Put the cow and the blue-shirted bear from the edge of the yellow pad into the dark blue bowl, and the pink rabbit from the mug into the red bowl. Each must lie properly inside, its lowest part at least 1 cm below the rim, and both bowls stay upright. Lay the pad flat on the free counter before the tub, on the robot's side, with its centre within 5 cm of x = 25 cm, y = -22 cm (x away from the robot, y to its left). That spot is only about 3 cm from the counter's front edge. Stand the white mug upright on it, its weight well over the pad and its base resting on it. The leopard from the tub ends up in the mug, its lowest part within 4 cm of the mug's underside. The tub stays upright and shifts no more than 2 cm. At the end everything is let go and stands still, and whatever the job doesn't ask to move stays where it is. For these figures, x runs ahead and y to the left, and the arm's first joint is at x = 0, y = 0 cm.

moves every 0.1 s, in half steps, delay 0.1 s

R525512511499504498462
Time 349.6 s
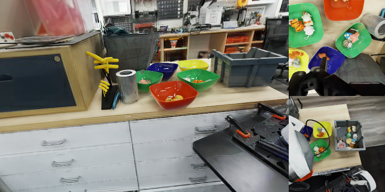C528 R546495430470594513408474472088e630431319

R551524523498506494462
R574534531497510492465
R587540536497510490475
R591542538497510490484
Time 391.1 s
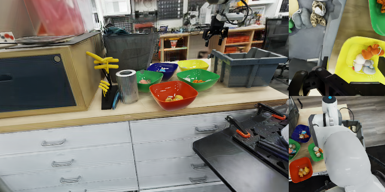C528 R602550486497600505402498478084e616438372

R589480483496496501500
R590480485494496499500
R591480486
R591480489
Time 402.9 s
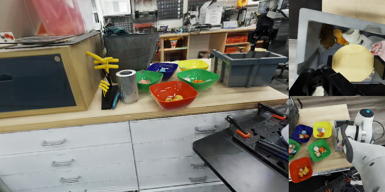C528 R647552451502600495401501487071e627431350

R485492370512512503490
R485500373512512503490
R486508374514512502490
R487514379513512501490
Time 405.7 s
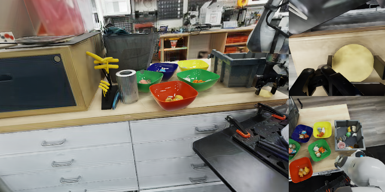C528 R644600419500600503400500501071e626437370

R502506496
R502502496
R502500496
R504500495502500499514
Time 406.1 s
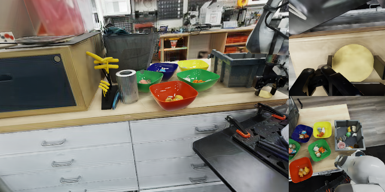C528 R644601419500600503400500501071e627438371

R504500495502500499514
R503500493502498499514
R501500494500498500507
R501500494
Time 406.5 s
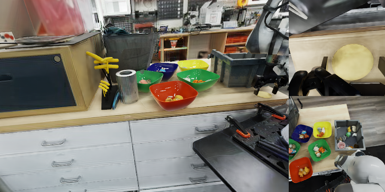C528 R645601419500600504400500500085e627438371

R501500494
R498498494
R498498494
R498498497
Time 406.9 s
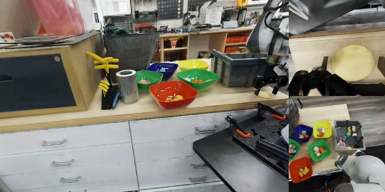C528 R645601419500600504400500500084e627438371

hold
hold
hold
hold
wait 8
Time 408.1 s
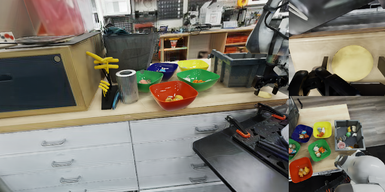C528 R645601418500600504400500500084e626437370

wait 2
R502472499
R502444499
R496402498501502502476
R487366495501502504476
R483344490499514506460e543454262
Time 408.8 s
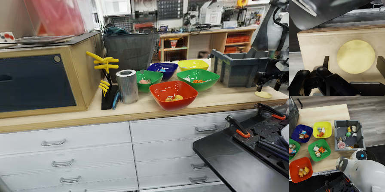C528 R646593420502600504400502499072e627434358

R488328487501524504460e537470247
R496334488502540503461
R503350488503550500471
R503372488500554497480
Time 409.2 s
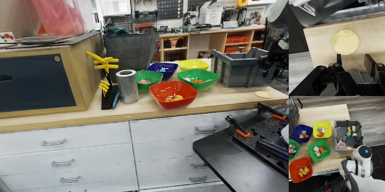C528 R644570420500600504401499514034e631430331

R506386491498556497489
R505400504496558495500
R506410518495558494500
R501424536495560494500
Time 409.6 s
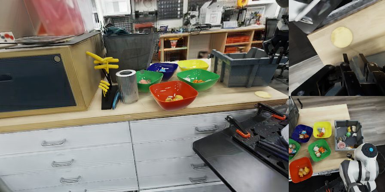C528 R643556420501600505409499541023e629431315

R493436549495560496500
R487450564493560497500
R482462574492560499500
R479478587489560498500
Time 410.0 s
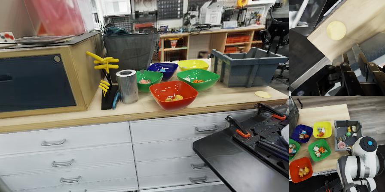C528 R639546426503600506424498565023e627431315

R476492596489558498500
R473500603489558498500
R473504606487558499500
R471506607487558499500
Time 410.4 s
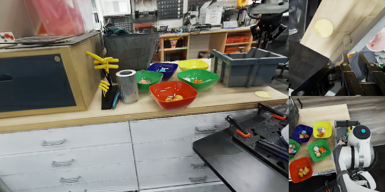C528 R635544438504600505446498584023e625429326

R471506610487558499500
R468508609487558499500
R465510609490558500500
R467522602490558500500
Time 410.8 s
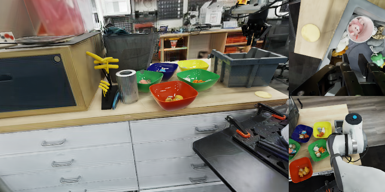C528 R630543452506600503471499596023e624429340

R469532594490558503500
R473552576490558503500
R478568562490560503500
R483578544490554503500
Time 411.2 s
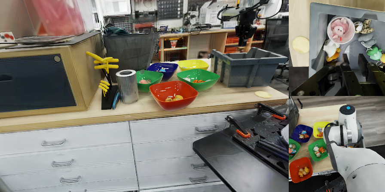C528 R626547462506600500500500600023e623431352

R487576534491544501500
R488568528494536502500
R490558527497528502500
R489544525500520503500
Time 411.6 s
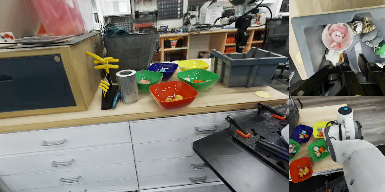C528 R626556463506600496520503598023e622433360

R490538524500516503500
R490534524500514503500
R491536521500514503500
R491538521500514503500
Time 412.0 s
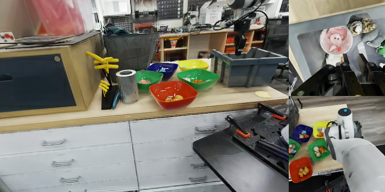C528 R626559464506600496526503597023e622434363

R492538520500514503500
R491538519500514503500
R493532517500510503500
R493526517500506503500
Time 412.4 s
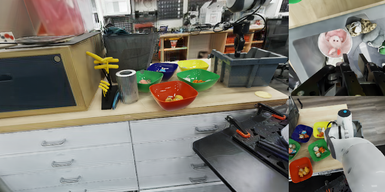C528 R626561464505600496531503595023e622434364

R492522516
R493520515
R493518515
R493518515
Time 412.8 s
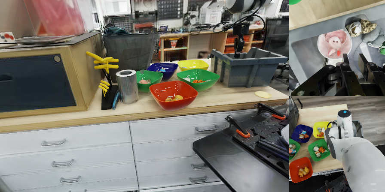C528 R625562464505600496532502595023e622435365

R493518515
R495512513
R497506510
R497500507
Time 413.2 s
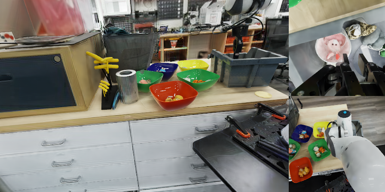C528 R625564466504600495533503594023e622436367

hold
R499496498
R499496496
R499498496
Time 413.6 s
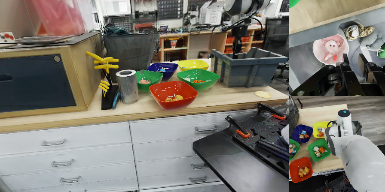C528 R625564467504600495533503594023e622436369

R499498496
R499498496
R501498494
R501498494
R501498494
R499528496
R499558496
R498568497
R499576498500500500500
R501574502
R502566503
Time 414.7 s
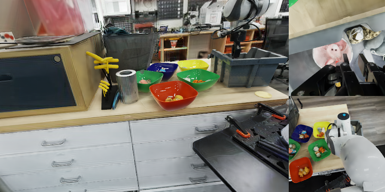C528 R624573465504600494533505594023e622438373

R502558503
R504540502
R504524502
R505514504
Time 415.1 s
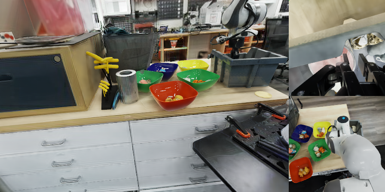C528 R624579465504600493533505594023e622440376

R505508504
R505506504502500499477
R506506501502500499477
R504506499502500499480
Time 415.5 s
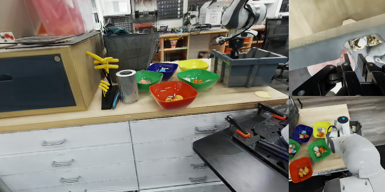C528 R624580466504600494533504594011e622441377

R504506499502500499490
R504504499500500500493
R502504499500500500493
R502504499500500500493
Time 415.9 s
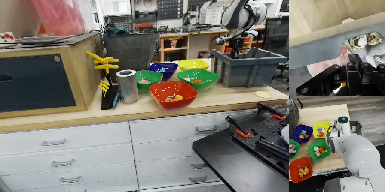C528 R624580466504600494533504594007e622441377

R502504499
R502504499
R502504499
R502504499
R507486500500498500493
R512468499500496500493
R511434502500484500493
R508400504500470500494
R504380505500456500494
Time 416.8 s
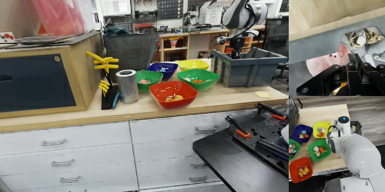C528 R625578467504600496529503596007e622440375

R501372502497448500494
R496384498496442498494
R492400496495440496494
R488416494495438496494
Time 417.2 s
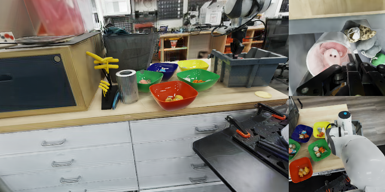C528 R625564468504600499505501600007e622436368

R489424491493438497494
R490428490493436497494
R491426491493436497494
R493424490495438496494
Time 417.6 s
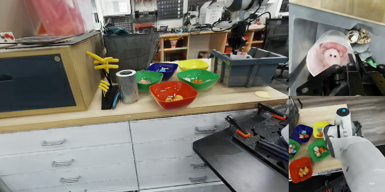C528 R623558468505600500475501597007e622434364

R492424489495438496494
R492424486495438496494
R493424483495438496494
R495426479495438496494
